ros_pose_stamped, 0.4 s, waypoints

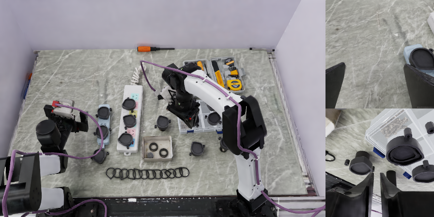R 293 -124 97, -9 -2 -100, 79 -61 -6, 10. L 345 311 106, 98 -13 -17, -15 -98 -10, 88. Camera -160 -4 976, 51 -2 -86, -1 -100 1
right_pose: {position: {x: 0.2934, y: -0.1235, z: 0.0970}, orientation: {x: -0.896, y: -0.442, z: 0.043, w: 0.010}}
right_gripper: {position: 0.0103}
left_pose: {position: {x: 0.3449, y: 0.3105, z: 0.1064}, orientation: {x: 0.760, y: -0.091, z: 0.644, w: 0.009}}
left_gripper: {position: 0.0884}

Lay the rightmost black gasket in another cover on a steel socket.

right_pose: {position: {x: 0.1647, y: -0.0877, z: 0.0943}, orientation: {x: -0.965, y: -0.262, z: 0.014, w: 0.003}}
right_gripper: {position: 0.0097}
left_pose: {position: {x: 0.3449, y: 0.3105, z: 0.1065}, orientation: {x: 0.759, y: -0.092, z: 0.644, w: 0.009}}
